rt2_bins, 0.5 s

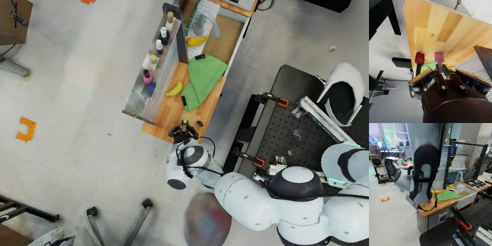R 606 108 63, 20 -65 -73, 95 31 -1, 15. Camera 584 162 1259, 2 -5 -100, -91 -42 0

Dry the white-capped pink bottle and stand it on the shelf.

0 128 128 132 127 129 128 130
